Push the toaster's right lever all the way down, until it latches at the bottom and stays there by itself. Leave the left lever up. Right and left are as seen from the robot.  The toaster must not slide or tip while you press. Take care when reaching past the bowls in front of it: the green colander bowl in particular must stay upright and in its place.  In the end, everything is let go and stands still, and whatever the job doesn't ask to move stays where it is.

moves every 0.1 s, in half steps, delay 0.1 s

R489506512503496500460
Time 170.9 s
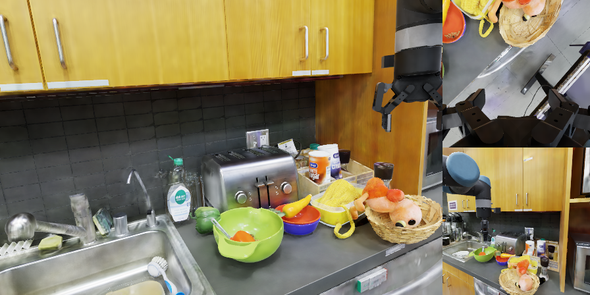C510 R599525384501600499594499466085

R476510524506492500460
R456520544510486499460
R444526554511482501460
R430536569514476501460
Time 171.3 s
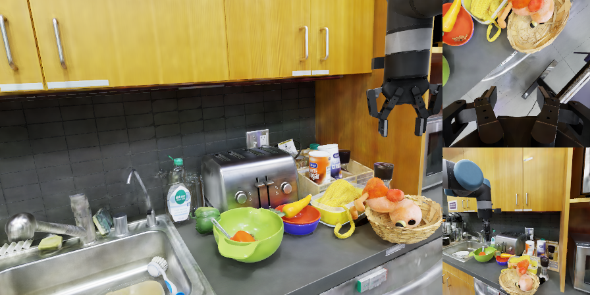C510 R594526389501600504596500472049

R422540575517474501460
R419544578517472501471
R419546578517472501485
R421548576516472500500
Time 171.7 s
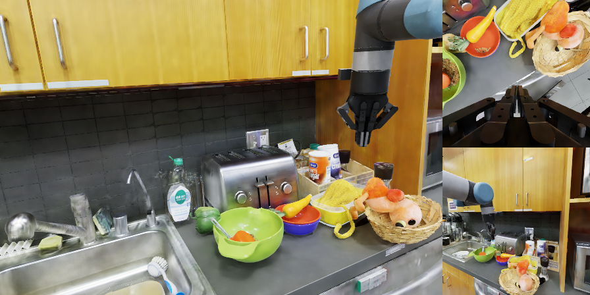C510 R580532403498599515599504488002

R419548578517472498500
R421548576517472498500
R421548576517472501500
R422548575517474501499
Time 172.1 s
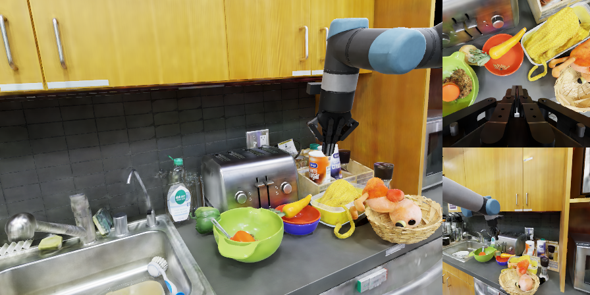C510 R566540418495597526600504505001

R421548576517474501499
R421550576518472500499
R421550576518472500499
R430548566516474500499
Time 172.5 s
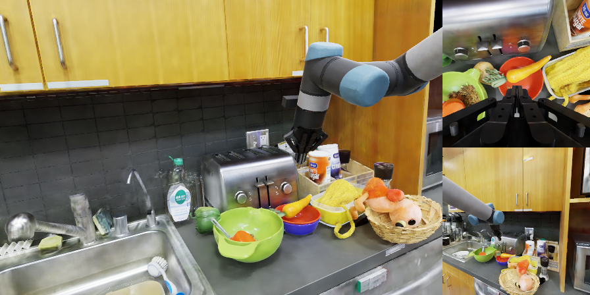C510 R552549432489593535597503522001

R439542558513478500499
R454532542508484501499
R462526533507488499499
R478516517503494500499
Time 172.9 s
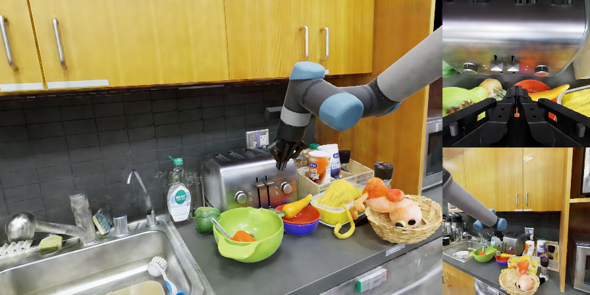C510 R541555442484590541594501535001

R485514510503494500499
R495506504
R498506501
R502506499
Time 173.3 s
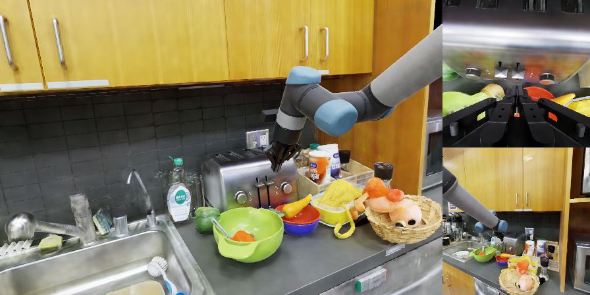C510 R539556444482589543593500538001

R502506499
R502506499
R502506499
R502504499
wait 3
R498506507499502498499
R496512517499504498499
R492522531499508498499
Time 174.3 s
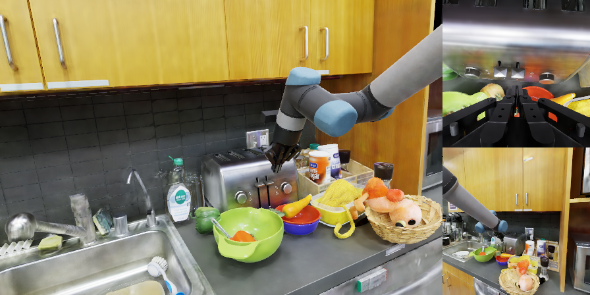C510 R539557444483589542593500537001

R490528538500510500499
R489532536500510500499
R491534529500508500499
R493534517
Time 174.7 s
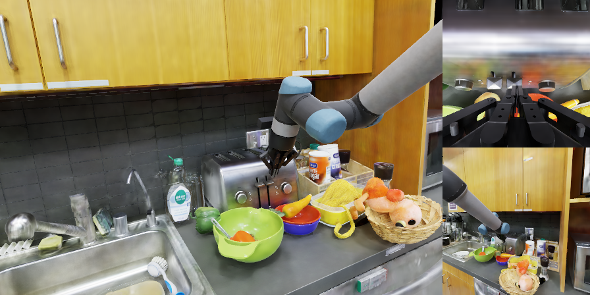C510 R538562450486589542595500532001

R495532510
R497532503
R499532498
R499534496
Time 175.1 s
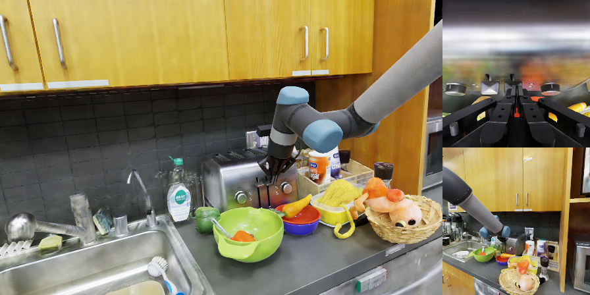C510 R537569453487590542595500530001

R499534493
R499536493
R499534493
R500532494
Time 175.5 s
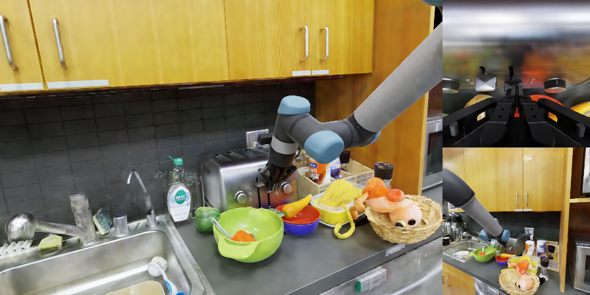C510 R538575452486589543595500530001

R499528496
R499522496
R499518496
R499512496
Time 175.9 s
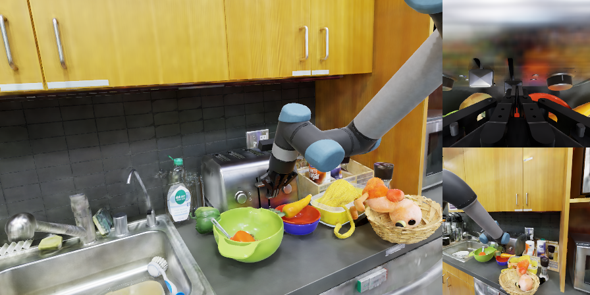C510 R538580451486589543595500530001

R497510497
R499506498
R499504498
hold
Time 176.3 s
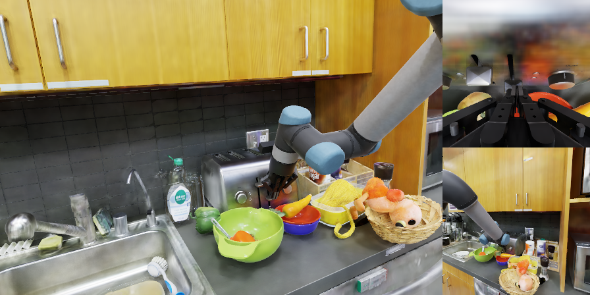C510 R538581451486590542595500530001

hold
R499502498
R499504498
R499506498
R497508497
R499506498
R499504498
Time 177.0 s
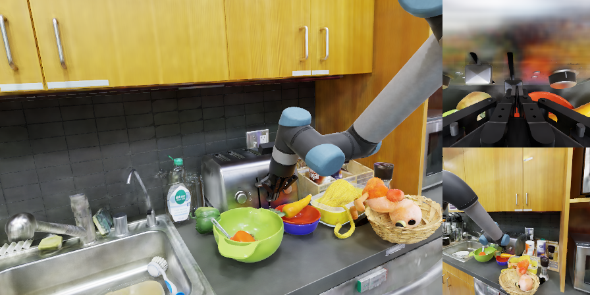C510 R538582451487589543595500530001

R499504498
R499506498
R500500500
hold
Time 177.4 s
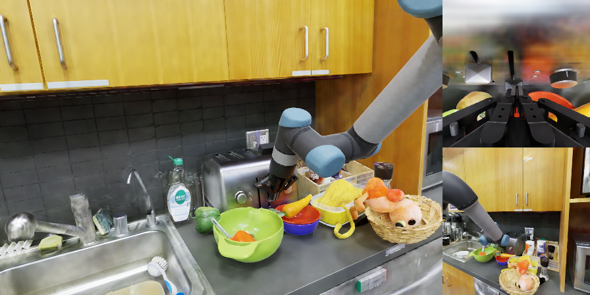C510 R538582451486589543595500530001

R502500499
hold
R503486492
R505474485
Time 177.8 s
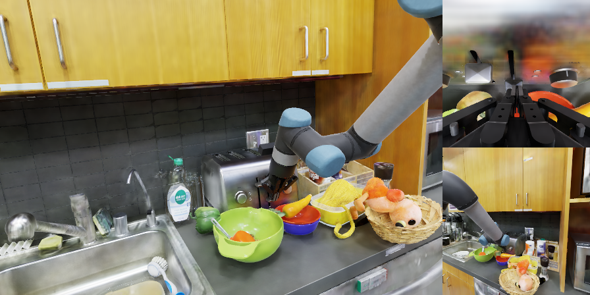C510 R538582450487589543595500530001

R511448470
R513430460
R515414450501500502540
R514410449501500502540
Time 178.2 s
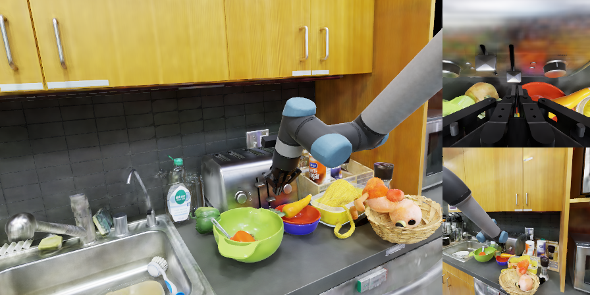C510 R540574445487590542595500530001

R512420455503500500540
R510430462502500499540
R507454475500500500540
R506466482500500500540
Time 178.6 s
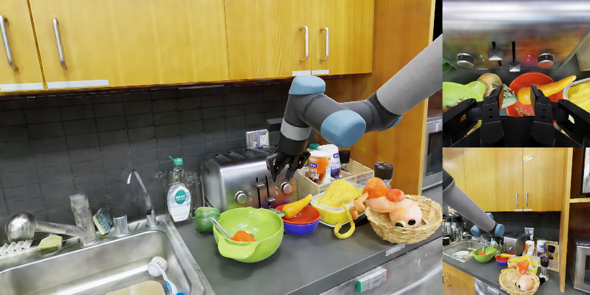C510 R542562438487589543595500530037

R502482493501500502536
R500488497501500502524
R500492500501500502513
R500492500
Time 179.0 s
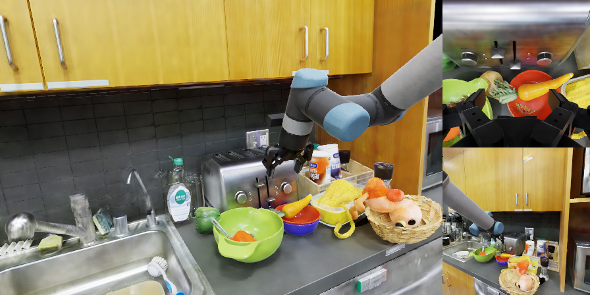C510 R542559436486590542595500531084

R503492500
R501492502
R501494502
hold
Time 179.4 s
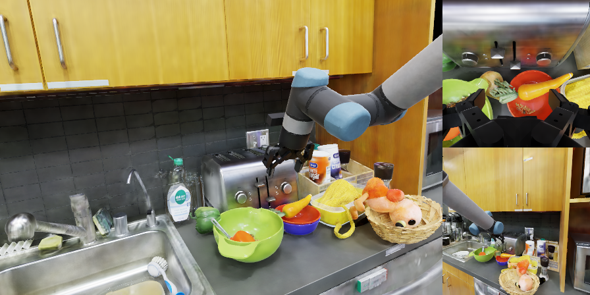C510 R543558436486589543595500530085

hold
hold
hold
hold
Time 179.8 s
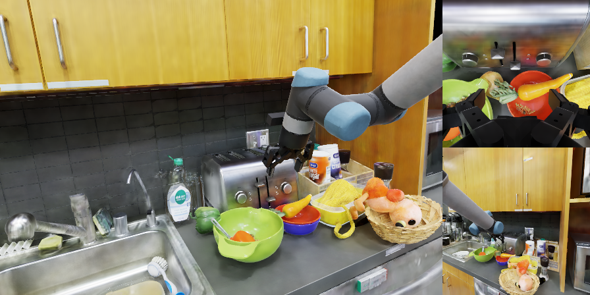C510 R543558436486589543595500530085

hold
hold
hold
hold
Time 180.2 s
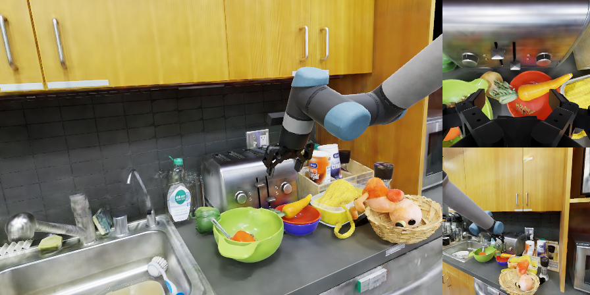C510 R543558436486589543595500530085

hold
hold
hold
hold
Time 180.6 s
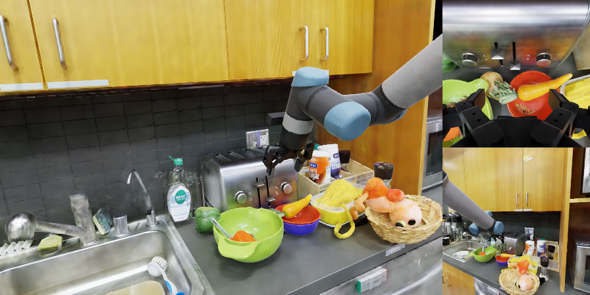C510 R543558436486589543595500530085

done
